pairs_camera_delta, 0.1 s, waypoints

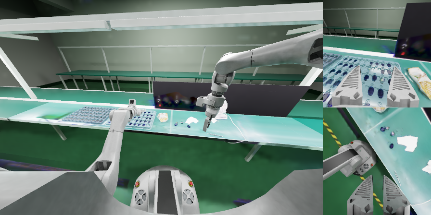R 300 137 628, 0 87 50, 67 -37 64, 38. L -218 27 877, -1 -4 100, 100 -2 1, 119. Base. Camera 570, 0 -87 -50

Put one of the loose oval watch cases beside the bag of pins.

R: position x=+0 y=+0 z=+0 rotation rx=-0.1 ry=+0.6 rz=+0.7 grip=+2 | L: position x=+0 y=+0 z=+0 | base forward=+20 left=+3 turn_left=+0.5
